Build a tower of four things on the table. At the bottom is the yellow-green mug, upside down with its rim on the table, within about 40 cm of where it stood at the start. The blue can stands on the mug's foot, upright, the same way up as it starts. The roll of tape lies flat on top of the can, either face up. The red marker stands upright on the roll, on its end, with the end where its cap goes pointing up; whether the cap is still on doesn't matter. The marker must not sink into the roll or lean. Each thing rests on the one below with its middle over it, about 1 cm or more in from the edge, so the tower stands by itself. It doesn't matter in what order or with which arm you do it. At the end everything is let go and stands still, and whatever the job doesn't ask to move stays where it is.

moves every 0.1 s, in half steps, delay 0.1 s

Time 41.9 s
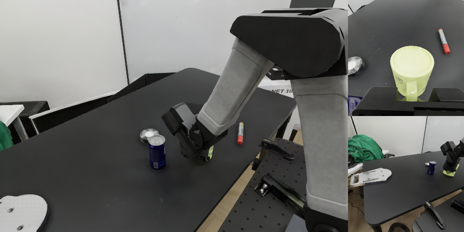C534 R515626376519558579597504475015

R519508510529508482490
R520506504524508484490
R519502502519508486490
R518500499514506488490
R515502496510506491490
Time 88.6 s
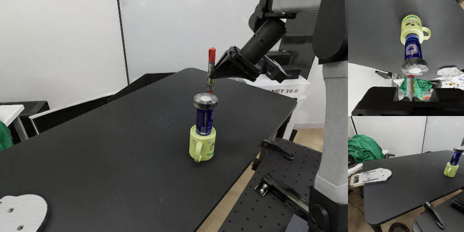C534 R522570393445583508485499401015

R482488477503498503490
R483490478
R485486478
R485480478
R485476478
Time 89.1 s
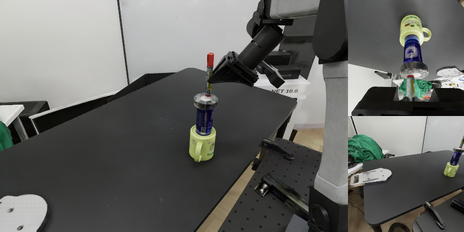C534 R522573393444583508485499401015

R486474481
R487474479
R487474479
R489478485
R495488491
R500500496
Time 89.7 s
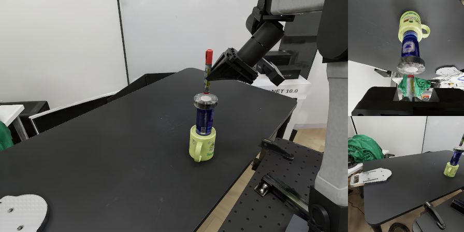C534 R520569391444582509486502401015

R501506498
hold
hold
hold
R506510502499502502490
R507514503
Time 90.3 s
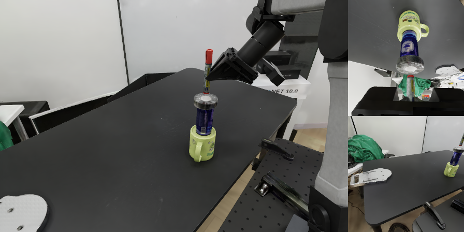C534 R520569391443582509485501401015

R509514504
R508512506
R507514505
R507516505
R507516503499502502490
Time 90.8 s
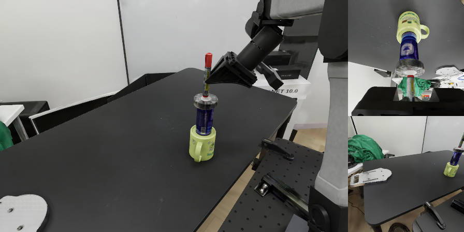C534 R520572390443582509485500401015

R507516505
R507512503
R507506505
R509506504
R509506504
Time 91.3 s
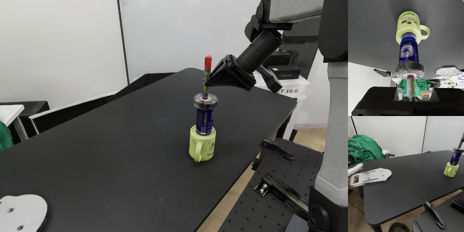C534 R519573390442581509486500401015

R509506504
R509506504
R509506504
R509506504
R507506503
R506506502
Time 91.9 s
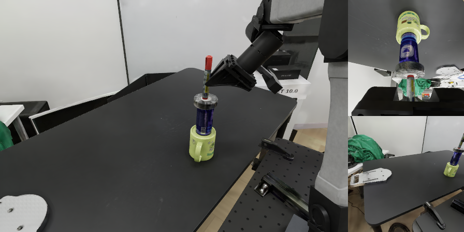C534 R520573391441581509485500401015

R504506502
R504506502
R504504502
R504504502
R504504502
R502504501
R502504501
R502504501
R502504501
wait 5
R502502501500500500540
R500502500500500500540
R500502500500500500540
R492496499500498504532
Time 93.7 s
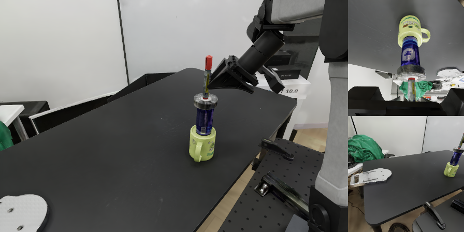C534 R521575391444582510484501401051

R490494498499498506513
R490494498499498506507
R490494498499498506500
R492496499
R493498497
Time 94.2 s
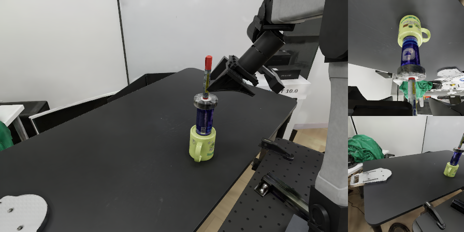C534 R521574391443582510484501401074

R494500498
hold
R510498498
R523498497
R537494494500500496500
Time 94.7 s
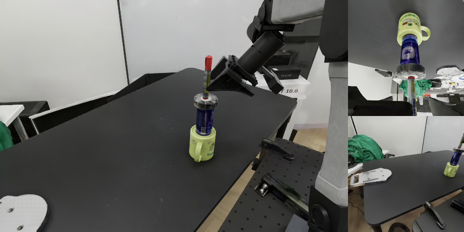C534 R521574391442581510484501401074

R549492493499500493500
R548488494501498492500
R534486502505498493500
R530480506508496491500
R528480505507498490500
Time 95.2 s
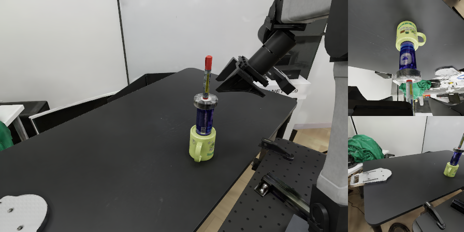C534 R527574389443582507484497401074

R529480508507498488500
R529484508507500488500
R530484506505498489500
R531484504505500489500
R529484508507500490500
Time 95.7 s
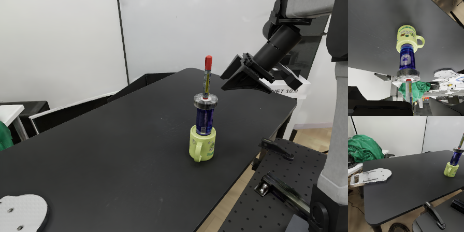C534 R531572388445583507484498401074

R523486508507500490500
R517486507506498492500
R513488505505498493500
R512488507505500493500
R512490507505500493500
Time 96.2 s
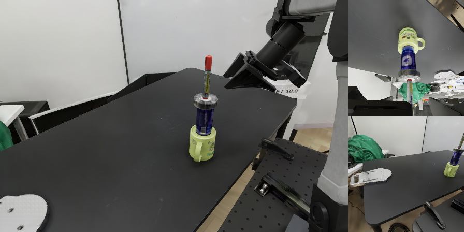C534 R532571388447584507485499401074

R512490507505500493500
R511492505
R507496503
hold
hold
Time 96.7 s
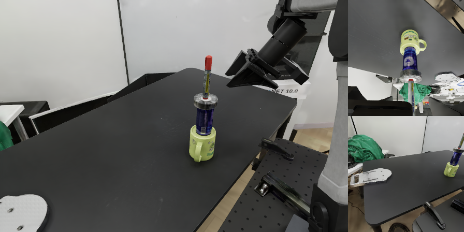C534 R534570389449586509485501401074

hold
hold
hold
hold
hold
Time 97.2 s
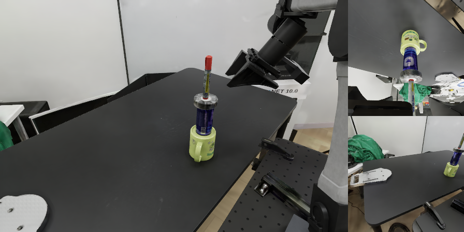C534 R534570389450586509485502401074

hold
hold
hold
hold
hold
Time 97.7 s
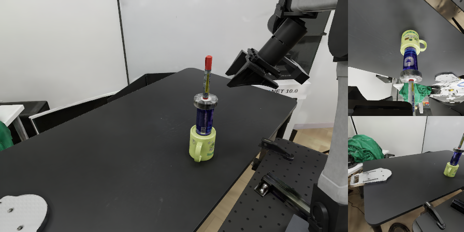C534 R534570389450586509485502401074

hold
hold
hold
hold
hold
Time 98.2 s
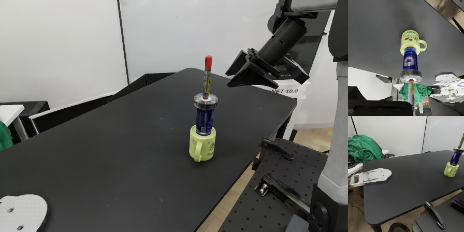C534 R534570389450586509485502401074

done
